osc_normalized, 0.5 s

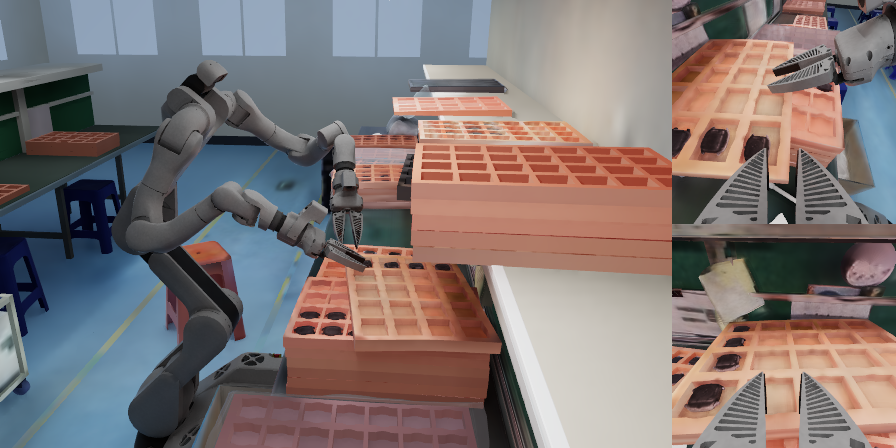R 500 -324 267, 88 7 -48, 9 -100 1, 46. L 459 -168 260, 11 -70 -71, -98 -20 4, 38. Camera 584 -1831 931, -9 93 -34, 100 10 0

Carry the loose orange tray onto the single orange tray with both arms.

[0.291, -0.055, -0.023, -0.002, 0.059, 0.041, 0.26, 0.000, -0.317, -0.009, 0.400, 0.039, -0.150, 0.36]
